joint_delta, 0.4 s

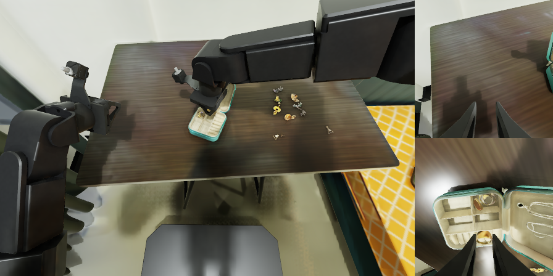R joints -79 10 107 -83 -83 -13 70, 557 19 66, 5 -2 -100, 89 -46 5, 20. L joints -1 -20 10 119 29 -12 -65, 518 266 126, 79 -21 -57, -26 -97 0, 24. Torso joints 100. Base. Camera 218 26 486, 50 0 -86, 1 -100 0

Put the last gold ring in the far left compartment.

R499455522563501552481489 L500500500500500500500501 B500500500
